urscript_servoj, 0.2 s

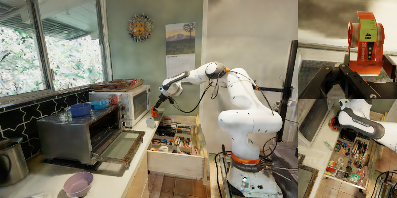R joints 99 -41 -133 -91 8 144 -67, 626 -470 344, 60 14 -79, -22 98 1, 60. Camera 198 756 737, 35 -91 -22, -93 -35 -4
servoj([1.7357, -0.7148, -2.3274, -1.5968, 0.1436, 2.5073, -1.1642])
rq_move(83)

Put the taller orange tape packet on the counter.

servoj([1.7951, -0.8228, -2.3603, -1.4789, 0.0686, 2.4965, -1.1375])
rq_move(197)
